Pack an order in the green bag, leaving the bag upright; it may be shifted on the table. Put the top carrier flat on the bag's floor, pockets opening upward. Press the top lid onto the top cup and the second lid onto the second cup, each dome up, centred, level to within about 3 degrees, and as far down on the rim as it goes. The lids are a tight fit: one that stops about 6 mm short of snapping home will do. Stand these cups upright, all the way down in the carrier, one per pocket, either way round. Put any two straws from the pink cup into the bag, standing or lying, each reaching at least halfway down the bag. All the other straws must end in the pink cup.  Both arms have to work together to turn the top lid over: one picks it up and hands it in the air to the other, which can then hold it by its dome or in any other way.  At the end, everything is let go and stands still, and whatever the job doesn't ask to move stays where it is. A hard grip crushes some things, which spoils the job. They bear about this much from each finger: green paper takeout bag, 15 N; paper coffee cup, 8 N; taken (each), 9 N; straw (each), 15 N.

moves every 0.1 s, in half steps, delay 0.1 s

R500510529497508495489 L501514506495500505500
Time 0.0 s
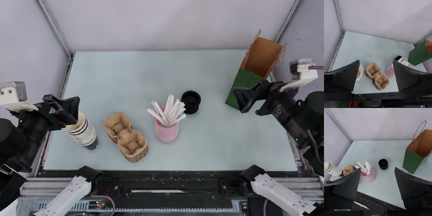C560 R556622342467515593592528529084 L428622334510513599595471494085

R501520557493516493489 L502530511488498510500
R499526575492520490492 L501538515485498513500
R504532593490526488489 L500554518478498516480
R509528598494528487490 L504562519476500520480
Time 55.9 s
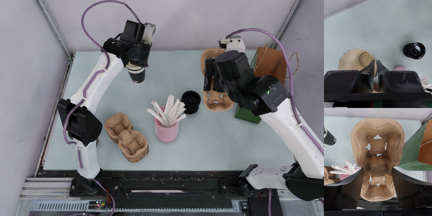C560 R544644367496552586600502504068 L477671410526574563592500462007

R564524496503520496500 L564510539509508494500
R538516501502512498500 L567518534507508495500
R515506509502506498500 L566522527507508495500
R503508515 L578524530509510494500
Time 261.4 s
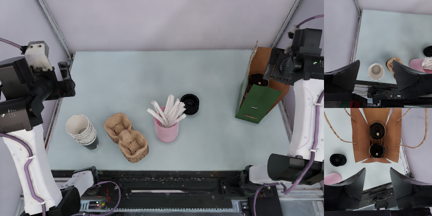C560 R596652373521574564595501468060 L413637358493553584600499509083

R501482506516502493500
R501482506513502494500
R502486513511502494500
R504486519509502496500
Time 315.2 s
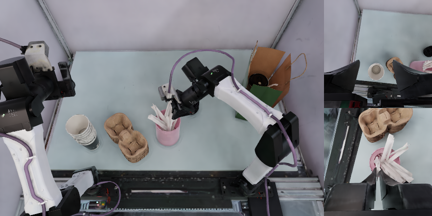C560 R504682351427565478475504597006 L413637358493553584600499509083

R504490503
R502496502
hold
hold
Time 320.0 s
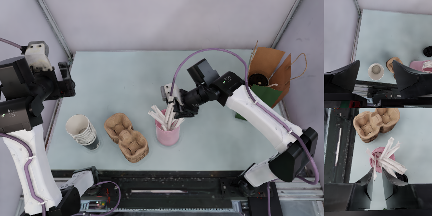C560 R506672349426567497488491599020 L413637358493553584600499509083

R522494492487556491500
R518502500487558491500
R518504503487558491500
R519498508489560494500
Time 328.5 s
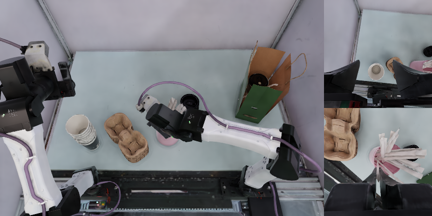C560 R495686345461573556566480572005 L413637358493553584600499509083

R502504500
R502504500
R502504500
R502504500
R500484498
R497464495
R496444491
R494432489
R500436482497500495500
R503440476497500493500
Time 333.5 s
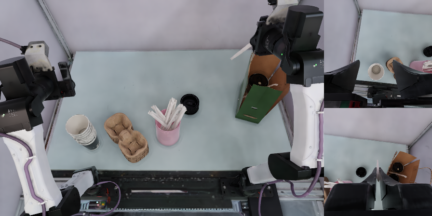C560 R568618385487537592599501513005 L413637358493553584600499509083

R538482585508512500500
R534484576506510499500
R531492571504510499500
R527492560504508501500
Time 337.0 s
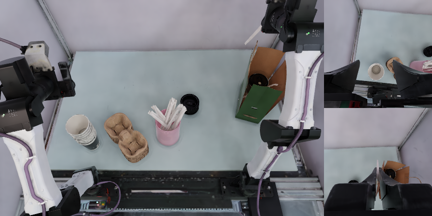C560 R583620406506539592600501493005 L413637358493553584600499509083

R574470454515542497500
R569484463511538498500
R557512458495532505500
R544530454486524511500
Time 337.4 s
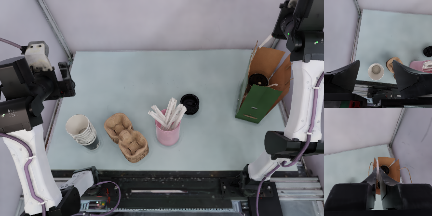C560 R592618399521536591597501477005 L413637358493553584600499509083

R530538459481516513500
R522564462473510515500
R510582469470504517500
R503590476470500519500
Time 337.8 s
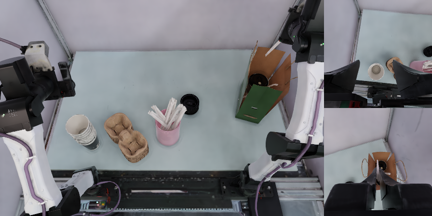C560 R598623395527543586595504468005 L413637358493553584600499509083

R500596488472498519500
R498592500476496518500
R498592508478496516500
R499588514483496513500
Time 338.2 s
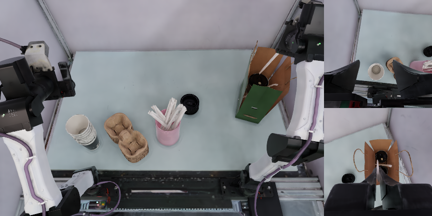C560 R599639393522559578594507467005 L413637358493553584600499509083

R502580523489498512500
R503578527492498511500
R504574531496498509500
R506574534496498509500
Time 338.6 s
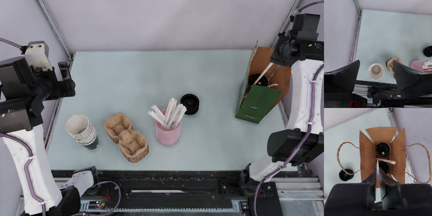C560 R600654395517569571594510467005 L413637358493553584600499509083

R505576536496498509500
R504572533496498507500
R504570531497498505500
R502568529
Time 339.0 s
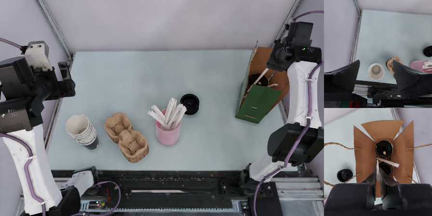C560 R600665397514572568594513467005 L413637358493553584600499509083

R503554525
R502544521500498502500
R502536519
R503536517
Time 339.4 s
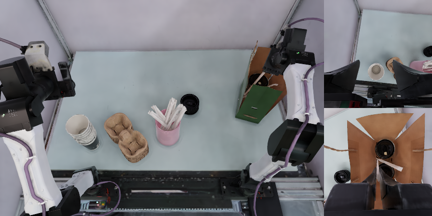C560 R600672399513573567594514468005 L413637358493553584600499509083

R501536515
R502534513
R502530513
R500528510
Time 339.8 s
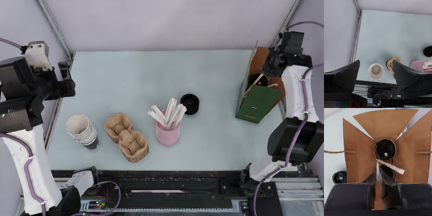C560 R600676400512573567594514468005 L413637358493553584600499509083

R500524510
R500520508
R501514506
R501512506498500500514
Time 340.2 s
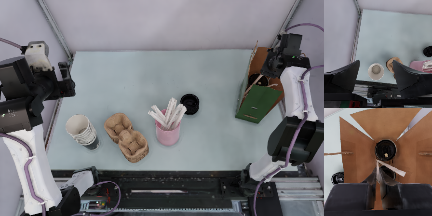C560 R600678400512572568594514468005 L413637358493553584600499509083

R499512504496500499514
R499512504496500501511
R499512504
R499510504
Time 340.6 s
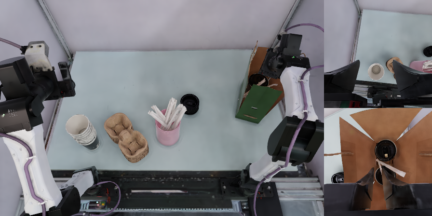C560 R600678401512573568594514468019 L413637358493553584600499509083

R500506502
hold
R500494500
R500494500
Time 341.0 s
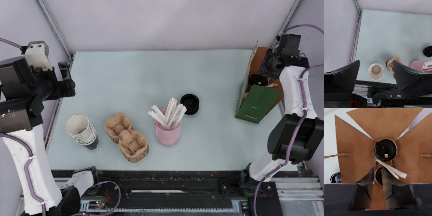C560 R600680401512574566594514468019 L413637358493553584600499509083

R500494500
R500494500
R500496500
hold
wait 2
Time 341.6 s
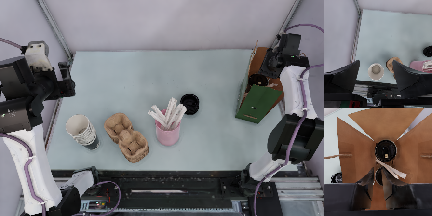C560 R600679401512573567594514468019 L413637358493553584600499509083

R499462485501500494500
R497426473500500490500
R496394456501500486500
R495380442502500482500
R486396416498500479500
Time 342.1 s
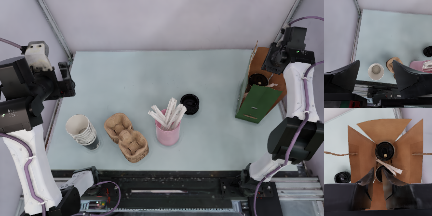C560 R601669400514571569594513467019 L413637358493553584600499509083

R480408394496500477500
R478426384496500479528
R482440386498500481528
R489456402499500484520
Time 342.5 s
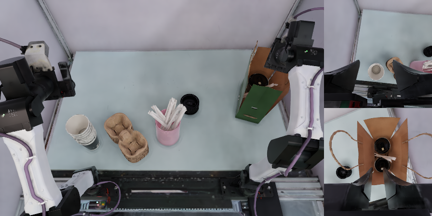C560 R597655388519569569594507467036 L413637358493553584600499509083

R495476432496500487500
R495490444496498491537
R495500452493498493537
R493500454493498493527
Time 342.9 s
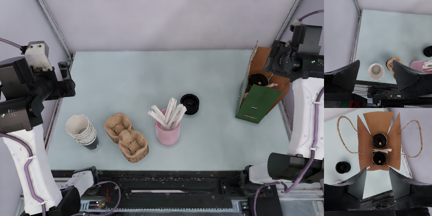C560 R596649379522568570594504467069 L413637358493553584600499509083

R493496454495498493500
R494498458497498493500
R497500463497498493500
R498502467497500493500
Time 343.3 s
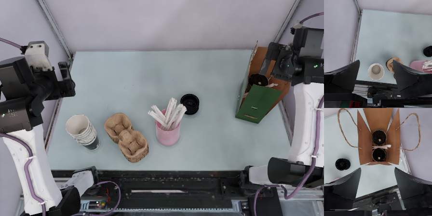C560 R594647374522568570594504467083 L413637358493553584600499509083

R498506469495500493500
R498506471495500493500
R497508475495498495500
R500510480495500495500
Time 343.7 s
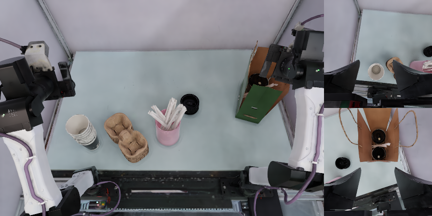C560 R594646371522567571594503467083 L413637358493553584600499509083

R501510484495500495500
R501510486497500495500
R500510488
R500510488
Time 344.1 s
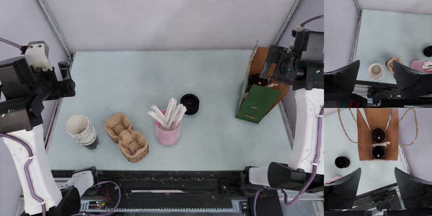C560 R594646370522568570594503467083 L413637358493553584600499509083

R502506492
R503502496
hold
hold
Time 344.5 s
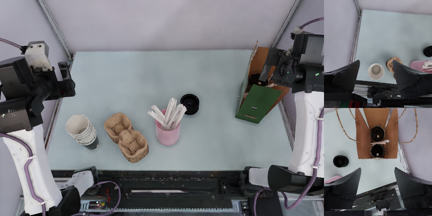C560 R594647368524568569594501467083 L413637358493553584600499509083

hold
hold
R499498504
R499498504
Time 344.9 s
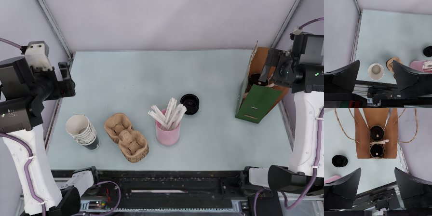C560 R594647368524568569594500467083 L413637358493553584600499509083

hold
R499498504
hold
hold
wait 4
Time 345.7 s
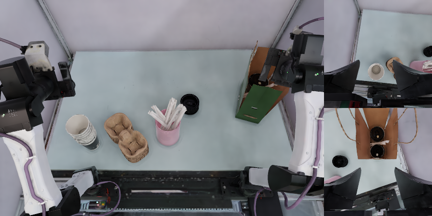C560 R594647369524568570595501467083 L413637358493553584600499509083

hold
hold
hold
hold
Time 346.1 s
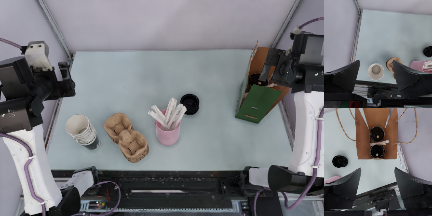C560 R594647369524568570595501467083 L413637358493553584600499509083

hold
hold
hold
hold
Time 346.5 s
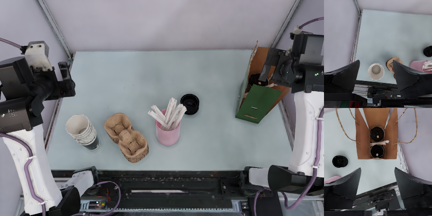C560 R594647369524568570595501467083 L413637358493553584600499509083

done
